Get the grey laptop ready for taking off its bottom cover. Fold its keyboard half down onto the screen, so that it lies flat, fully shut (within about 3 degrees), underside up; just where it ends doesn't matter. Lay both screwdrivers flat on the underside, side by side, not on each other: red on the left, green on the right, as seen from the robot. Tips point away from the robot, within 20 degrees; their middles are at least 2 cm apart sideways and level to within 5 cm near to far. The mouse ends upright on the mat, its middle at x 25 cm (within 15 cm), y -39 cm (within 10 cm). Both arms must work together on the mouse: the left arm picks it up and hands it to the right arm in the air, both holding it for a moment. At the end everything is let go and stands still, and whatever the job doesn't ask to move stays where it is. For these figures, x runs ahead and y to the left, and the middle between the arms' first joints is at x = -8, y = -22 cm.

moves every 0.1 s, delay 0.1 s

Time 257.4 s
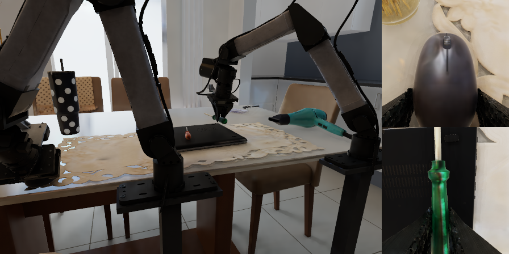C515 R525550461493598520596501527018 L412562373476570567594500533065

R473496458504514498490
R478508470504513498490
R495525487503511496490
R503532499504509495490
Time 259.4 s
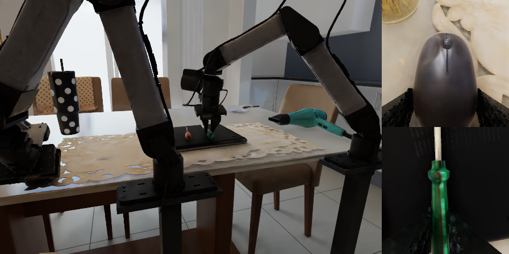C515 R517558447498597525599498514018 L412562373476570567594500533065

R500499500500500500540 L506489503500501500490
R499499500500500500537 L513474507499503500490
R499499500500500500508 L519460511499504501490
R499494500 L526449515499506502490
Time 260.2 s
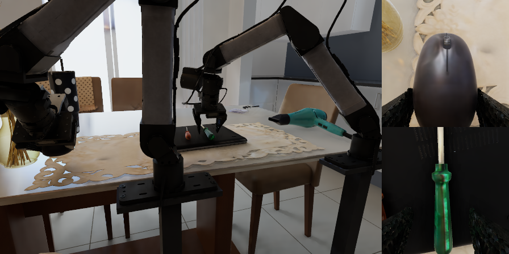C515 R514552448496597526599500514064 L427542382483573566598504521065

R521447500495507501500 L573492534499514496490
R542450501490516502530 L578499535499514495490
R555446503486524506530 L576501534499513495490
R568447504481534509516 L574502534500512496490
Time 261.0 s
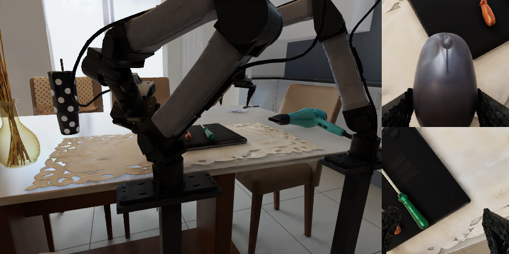C515 R546532460497600506590505457093 L476541404514576564598499480065

R544481480480524503500 L553499540503502498490
R524484477485513503500 L549496546507500499490
R510486474489505503500 L547493552510498499490
R506487476492502503500 L548490558512498499490
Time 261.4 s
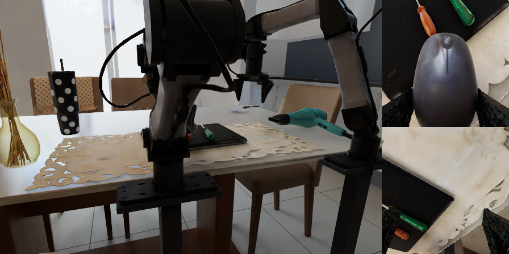C515 R556530460496600495579500439093 L503545412528580553591495460065

R505487479494501503500 L551487562515499498490
R506487481495500502500 L555481567518500497490
R506487481495500502500 L560471573523502494490
R505489484496500502500 L567462578526504492490
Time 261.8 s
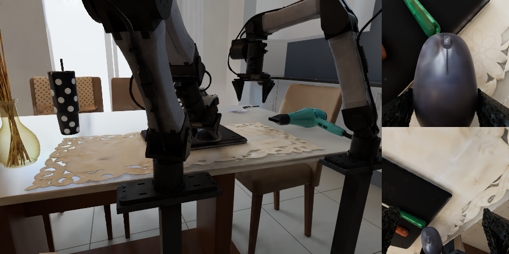C515 R557529458495600493579499439093 L518551419531583546587494452065

R503494489497500501500 L571460577527505490490
R501499494 L572462572526506490490
R500502498 L571464568524507489490
R499503500 L557465558522505490490
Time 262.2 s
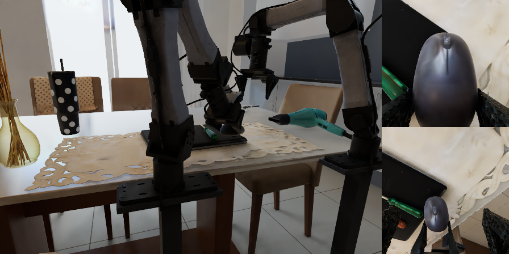C515 R558527455494599490579499439093 L539550434538578549581497442065

R499503501 L544466549520503490490
R499502501 L527467536518501491490
R499502501 L517470528516499492490
R499502501 L512473524514499493490
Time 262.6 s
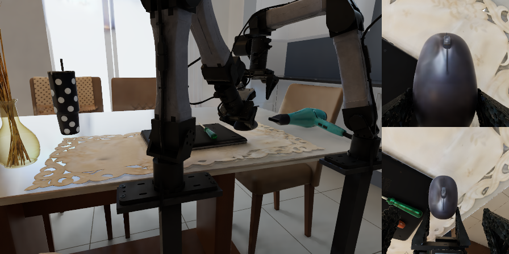C515 R558527455494599490579499438093 L547548440543574552579498439065

R499502501 L511474523514499493490
R499502501 L511474522513499493490
R499502501 L511474522513499493490
R499502501 L510476521512499494490
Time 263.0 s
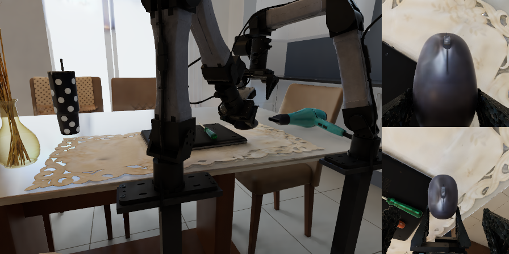C515 R558527455494599490579499439093 L548547442544572554579498439065

R499501501 L509479518511499495490
R499501502 L507483514509499496490
R499501502 L505488510507500497490
R499501502 L504491506505500497490
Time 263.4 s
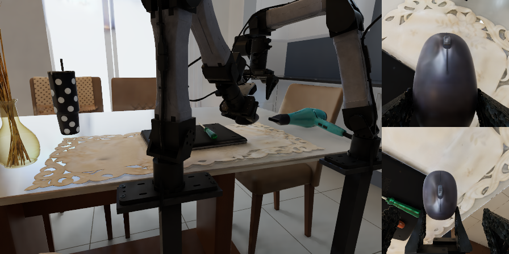C515 R558527455494599490579499439093 L549543446545566560580500440065

R499501502 L502495504503500498490
L501498501
hold
L499502498
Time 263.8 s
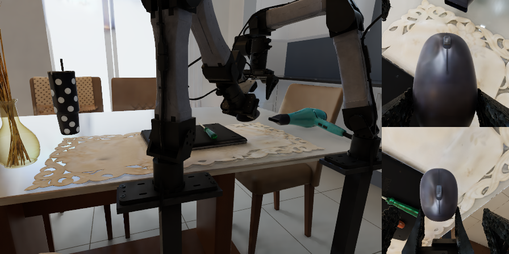C515 R558527455494599490579499439093 L550541447546564561580500440065

L499502498
L499502498
L499502498
L499502498
L499502498
L499502498
L499502498
L499502498
L499502498
L499502498
R499503501 L499502498
R499506501 L499502498
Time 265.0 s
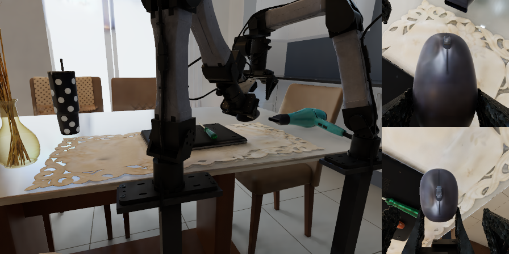C515 R557527455494599490579499439093 L550541447546564561580500440065

R498516500 L499502498
R498526498 L499502498
R498532497 L499502499
R496533498 L499502499
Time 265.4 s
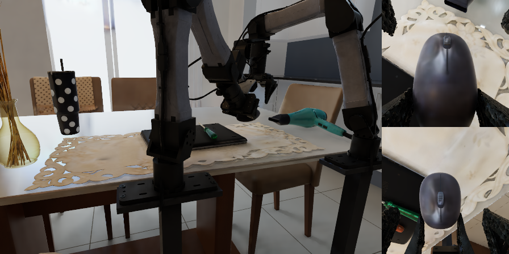C515 R557534455495599489579498439093 L550542447546564561580500440065

R495526500 L499502499
R496520501 L499502499
R496511501
R498507499
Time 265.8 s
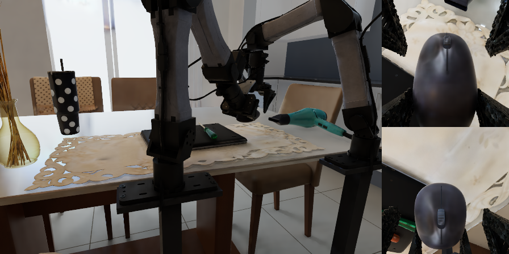C515 R556539455494599490579499439093 L550542446546564561580500440065

R500505498
R502505497
R502505496
R503505496
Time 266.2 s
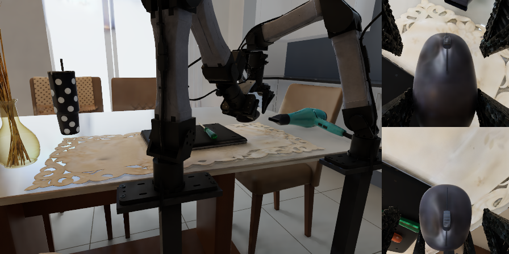C515 R556540456493599491579500439093 L550542446546564561580500440065

R502504496
R501502498
hold
hold
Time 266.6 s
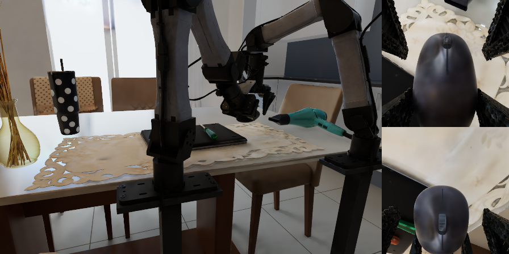C515 R556540455494599490579499439093 L550542446546564561580500440065

hold
R500500500500500500460
R500500500500500500460
R500500500500500500460
R500500500500500500460
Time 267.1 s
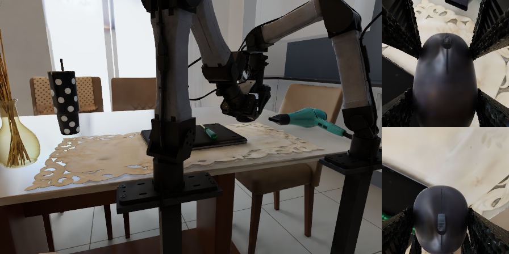C515 R556541455494599490579499439060 L550542446546564561580501440065

R500500500500500500460
R500500500500500500460
hold
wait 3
L500500500500500500530
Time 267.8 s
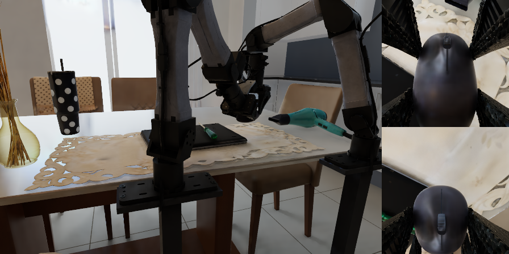C515 R556541455494599490579499439060 L550542446546564561580501440066

L500500500500500500530
L500500500500500500526
hold
hold
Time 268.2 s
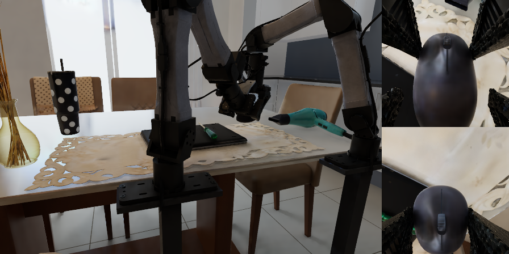C515 R556541455494599490579498439060 L550542446546564561580501440093

hold
R506501505 L497497496
R513502509 L494494493
R531512506498500502490 L486487484499500501500
R548521502497499503490 L477480475497499501500
R553525497496499505490 L468475470494497503500
R544516497500497509490 L461476469490494505500
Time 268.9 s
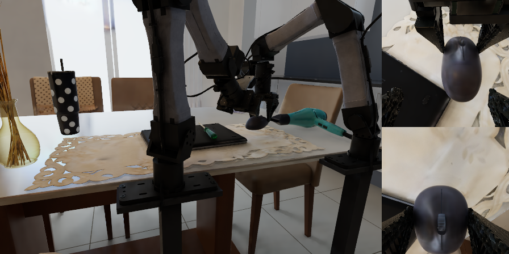C515 R573552453498598481576489436060 L544533441545563563581501441093

R526512502503496511490 L455483469483491509500
R517514503504495511490 L451485471478488511500
R506515506505495509490 L450481475477485512500
R500514506505496508490 L447480474476483513500
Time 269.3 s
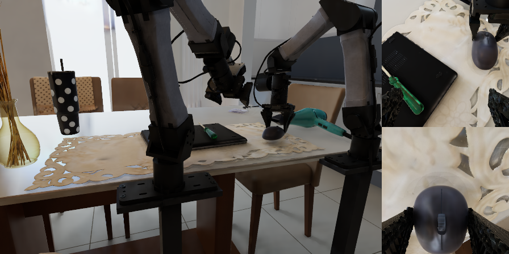C515 R581560451494598479578492437060 L532525436534575557586499450093

R495508509505497507490 L455488474479485512500
R495505508504498506490 L462495476482487511500
R496502507503499504490 L474502479487492508500
R499501504502499503490 L482503485491494506500
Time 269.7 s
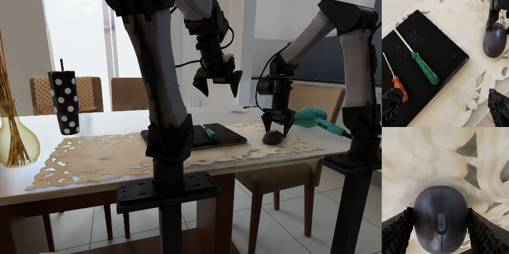C515 R579562452491598482579496438060 L524522431523584549591499458093

R499501504502499502490 L488500491495496504500
R500501504 L491497495497496502500
R500501504 L493495498499497502500
R500501504 L494495499499497501500
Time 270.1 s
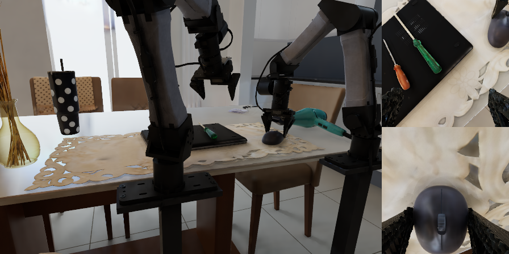C515 R579562452490598482579496439060 L522523429521586546591500459093

R500501503 L495495499
R500501503 L496498499
R500500502 L498499499
R501500502
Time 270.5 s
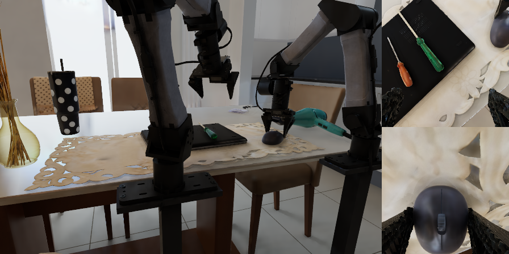C515 R579562452490598482579497439060 L521522429519587545592500461093

R501500502
R501500502
R501500502
R500500502
R500499501
R500497501
R500497501501500501534
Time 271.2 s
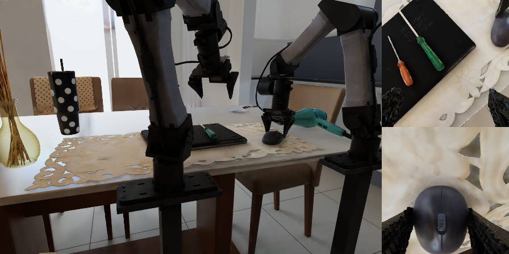C515 R579562452490598482579497439060 L521522429519587545592500461093

R500497501501500501534
R499497502501500501528
R500496501
R500495500
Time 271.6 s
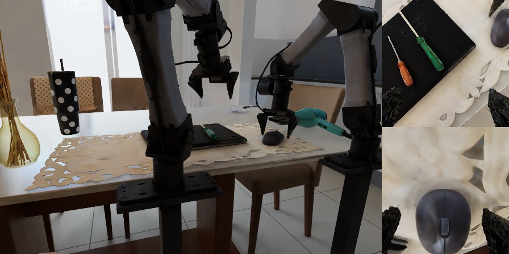C515 R579562453489598483579498439092 L521522429519587545592500461093

R500495499
R501495499
R501492499501500500500
R501488499
R501478500503500498500
R501467500504500497500
R501454500506500495500
R501445501507500494500
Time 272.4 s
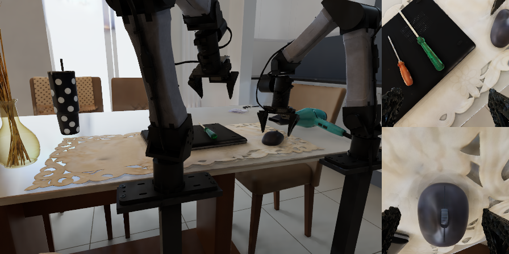C515 R578554454488598487580501439092 L521522429519587545592500461093

R504447498507501492500
R507453496505502491500
R510466494503502491500
R509474495502502492500
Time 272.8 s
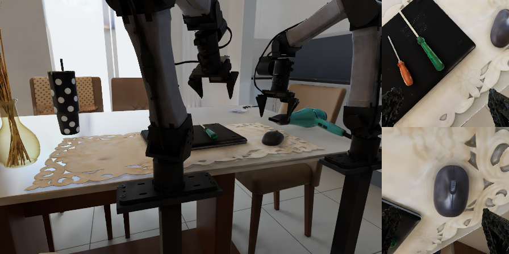C515 R577543455491599492580502440092 L521522429519587545592500461093

R508482496502502494500
R506486497502502495500
R505488499502501496500
R504488500503501497500
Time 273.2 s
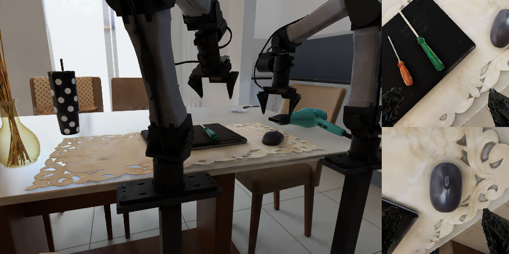C515 R578542453494599491580499439092 L521522429519587545592500461093

R503488501503501497500
R503488501503501498500
R502490501503501498500
R502494500
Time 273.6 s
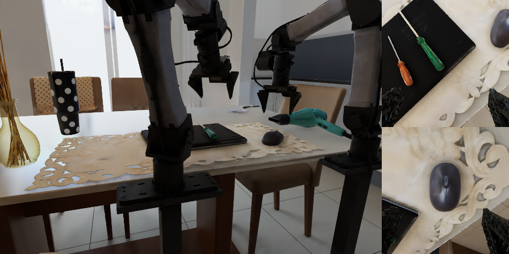C515 R579539454496600494579500439092 L521522429519587545592500461093

R502498499
hold
hold
hold
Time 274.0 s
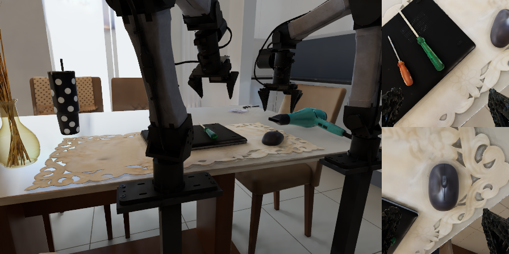C515 R579538454497600494579499439092 L521522429519587545592500461093

hold
hold
hold
hold
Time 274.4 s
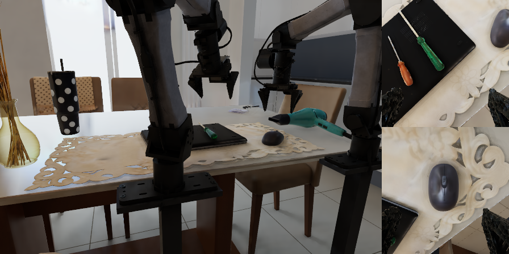C515 R579538454497600494579499438092 L521522429519587545592500461093

hold
hold
hold
hold
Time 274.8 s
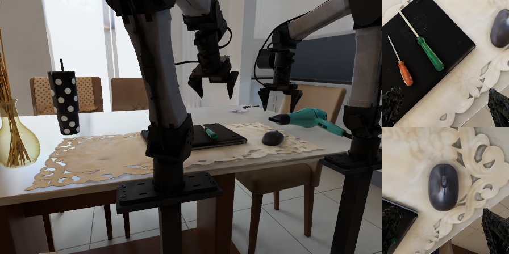C515 R579538454497600494579499438092 L521522429519587545592500461093

hold
hold
hold
hold
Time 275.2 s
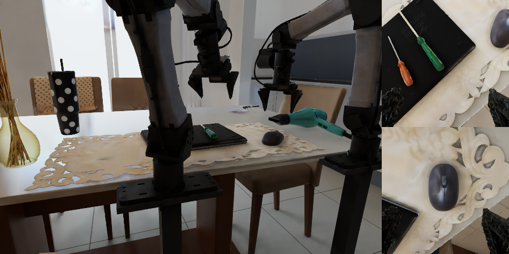C515 R579538454497600494579499438092 L521522429519587546592500461093

done
